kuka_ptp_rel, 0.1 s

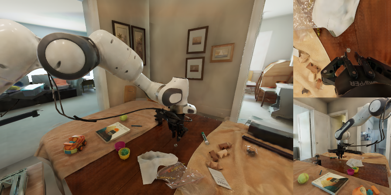R joints -11 52 1 -75 0 128 -1, 733 -134 56, 0 0 -100, 17 99 0, 33. Camera 232 -455 476, 63 72 -29, 75 -66 -1

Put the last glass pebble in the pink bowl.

PTP_REL {A1 0.01, A2 0.41, A3 0.00, A4 0.21, A5 0.00, A6 0.19, A7 0.01}
GRIP(32.8)
